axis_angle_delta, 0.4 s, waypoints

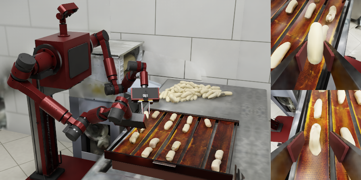R 527 -253 119, -4 63 -78, 100 7 1, 49. L 522 -46 122, 26 -63 -73, -92 -39 1, 29. Camera 1028 -1617 860, -32 88 -34, 94 34 0

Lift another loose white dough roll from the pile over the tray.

right position: -0.1 0.0 -0.3; rotation: 0.15 0.94 0.30 0.6; gripper: 4.8
left position: -2.5 -1.7 0.2; rotation: -0.06 -0.02 -1.00 7.9; gripper: 2.7
